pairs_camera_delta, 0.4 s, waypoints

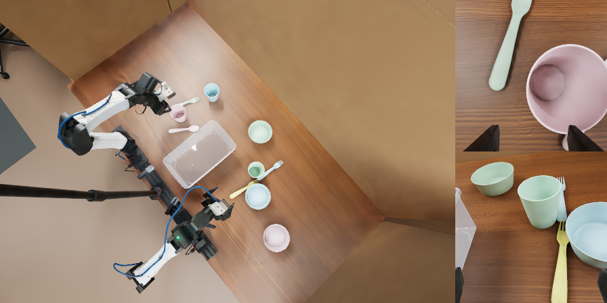R -12 194 1014, 64 -56 52, 66 75 0, 96. L -292 -215 1124, 38 5 92, 61 74 -29, 46. Camera 1168, 0 -22 -98

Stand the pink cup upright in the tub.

L: position x=+4 y=-8 z=-6 rotation rx=+1.5 ry=+0.7 rz=+0.4
